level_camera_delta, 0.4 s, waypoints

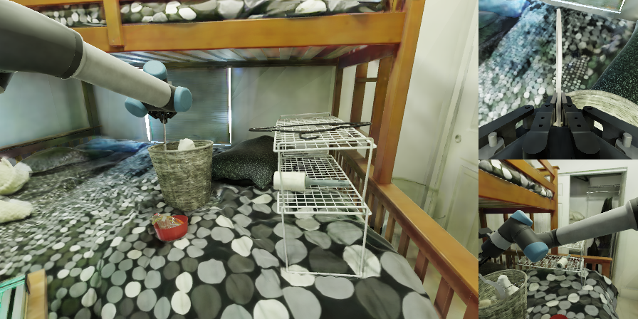R -334 159 1080, -17 69 70, 98 2 22, 4. Camera 514, 0 30 95, 100 0 0

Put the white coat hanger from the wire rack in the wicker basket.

R502509505497500501497
